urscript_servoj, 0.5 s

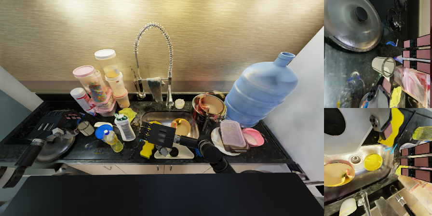R joints 116 -92 -127 -94 -105 -40 98, 415 53 82, -30 68 -67, 88 47 9, 78, tips -27 90 163, -7 170 194, -12 195 171, -10 214 141. L joints 108 44 74 112 14 -6 119, 480 564 127, 54 -78 -31, -75 -62 24, 87, tips -26 -96 160, 3 -186 191, -4 -210 167, -4 -228 136. Torso joints 12. Base. Camera 110 2 724, 67 -1 -75, -1 -100 0
servoj([2.0305, -1.6131, -2.2167, -1.6385, -1.8349, -0.6954, 1.7113]) # right
rq_move(85) # right
set_thumb([-0.027, 0.090, 0.163]) # right
set_index([-0.007, 0.170, 0.194]) # right
set_middle([-0.012, 0.195, 0.171]) # right
set_ring([-0.010, 0.214, 0.141]) # right
servoj([1.8784, 0.7749, 1.2929, 1.9527, 0.2382, -0.1065, 2.0693]) # left
rq_move(73) # left
set_thumb([-0.026, -0.096, 0.160]) # left
set_index([0.003, -0.186, 0.191]) # left
set_middle([-0.004, -0.210, 0.167]) # left
set_ring([-0.004, -0.228, 0.136]) # left
set_torso([0.012])
set_base([0.000, 0.000, 0.0000])

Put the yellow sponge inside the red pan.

servoj([2.2063, -1.6137, -2.2233, -1.5963, -1.7669, -0.9266, 1.8527]) # right
rq_move(72) # right
set_thumb([-0.028, 0.089, 0.164]) # right
set_index([0.002, 0.178, 0.201]) # right
set_middle([-0.004, 0.203, 0.177]) # right
set_ring([-0.003, 0.221, 0.146]) # right
rq_move(74) # left
set_index([0.003, -0.187, 0.192]) # left
set_middle([-0.003, -0.211, 0.167]) # left
set_base([0.000, 0.000, 0.0032])
